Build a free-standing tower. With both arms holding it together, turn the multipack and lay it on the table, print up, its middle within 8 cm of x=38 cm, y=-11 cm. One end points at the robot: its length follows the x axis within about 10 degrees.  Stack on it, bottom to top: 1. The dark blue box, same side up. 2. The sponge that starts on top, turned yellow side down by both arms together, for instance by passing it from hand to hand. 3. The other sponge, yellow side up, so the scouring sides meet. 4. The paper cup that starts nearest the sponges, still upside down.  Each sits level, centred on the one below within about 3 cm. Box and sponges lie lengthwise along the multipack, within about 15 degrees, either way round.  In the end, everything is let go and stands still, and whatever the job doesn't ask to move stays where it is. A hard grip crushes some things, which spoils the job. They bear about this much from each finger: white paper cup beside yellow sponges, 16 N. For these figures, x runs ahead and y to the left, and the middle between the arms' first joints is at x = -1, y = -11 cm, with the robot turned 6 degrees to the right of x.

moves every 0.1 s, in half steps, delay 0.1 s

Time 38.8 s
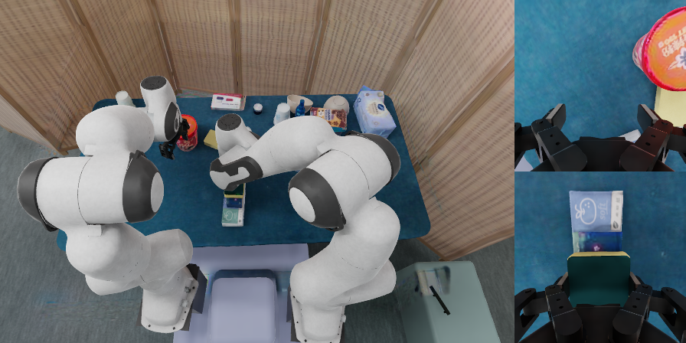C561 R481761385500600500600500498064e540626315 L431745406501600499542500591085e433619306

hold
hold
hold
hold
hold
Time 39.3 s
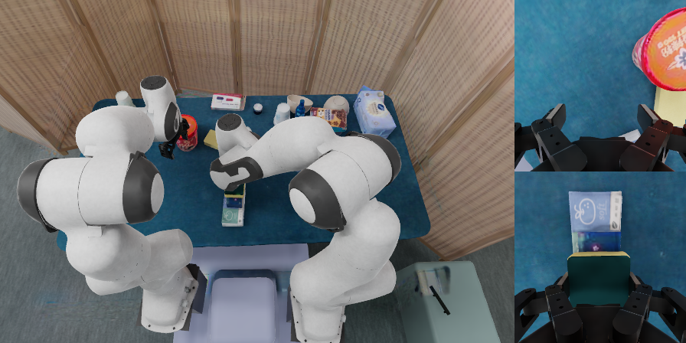C561 R482761385500600500600500498064e540625315 L431745406500600500542500591085e433619306

hold
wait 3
R498504501
R498508501
R498508501500500500521
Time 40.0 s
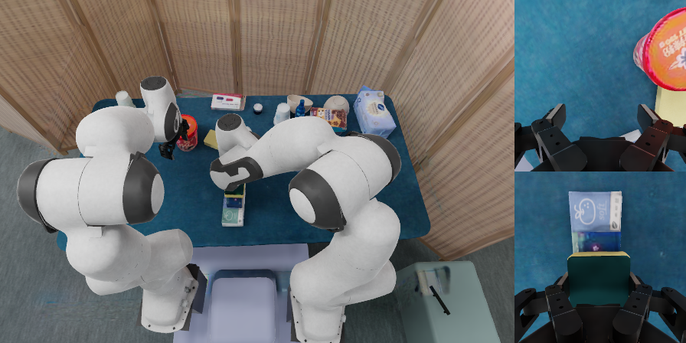C561 R482761385500600500600500498064e540625315 L431745406500600500542500591085e433619306

R497508500500500500521
R499504498500500500521 L511504512
R499502498500500500512 L522510521
R500494497 L544522540
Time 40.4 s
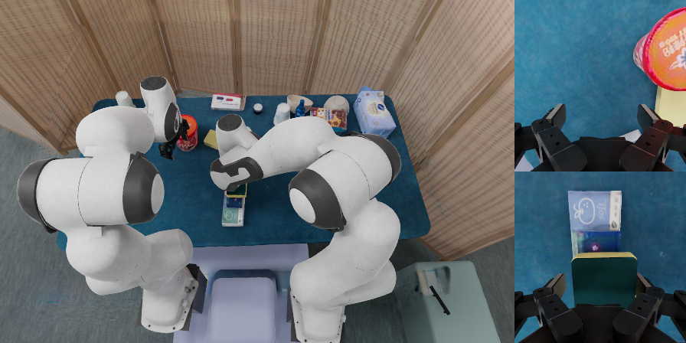C561 R482761385500600500600500498083e540625315 L431745406500600500542500591085e433619306

R500484497 L562534559
R500472497 L587548583
R501462494 L603562601
R505428494 L614572613
